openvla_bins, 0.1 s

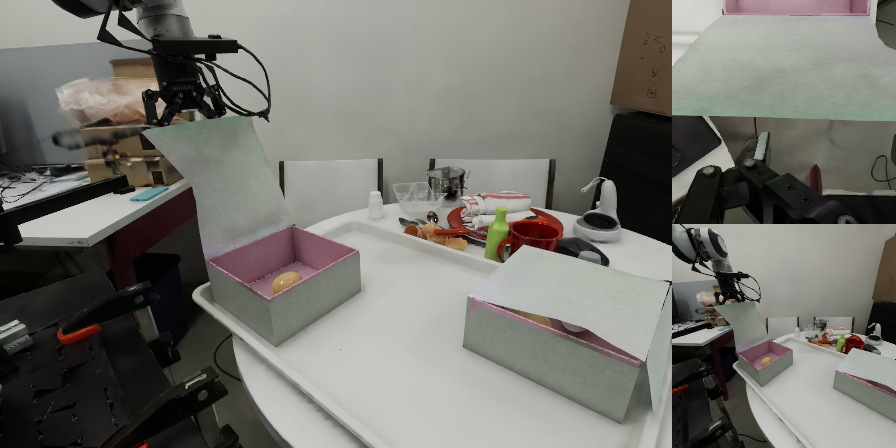R -269 -153 712, 16 95 28, -70 31 -64, 82. Camera 390, -6 -92 -39

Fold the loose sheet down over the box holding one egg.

135 129 121 128 128 128 254
